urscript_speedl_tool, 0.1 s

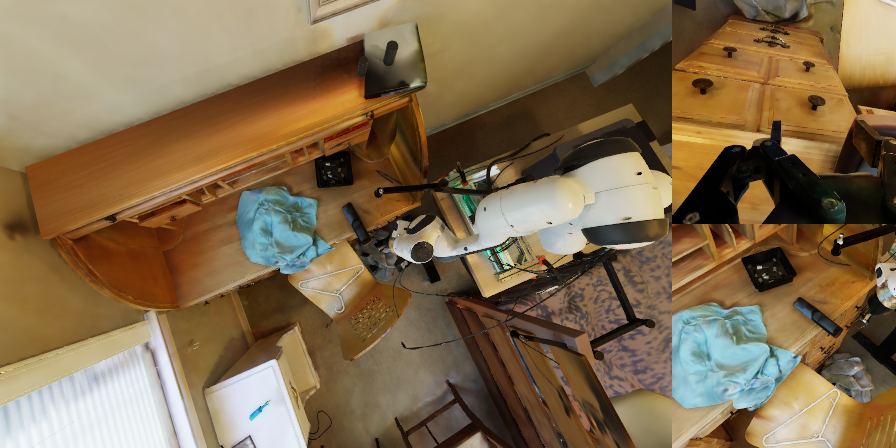R 222 1011 90, -13 97 22, -83 2 -56, 64. Camera 1063, 0 99 15, 100 0 0

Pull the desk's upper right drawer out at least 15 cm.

speedl(in_tool([0.046, -0.060, 0.015, 0.04, -0.17, 0.02]), a=5)
rq_move(73)
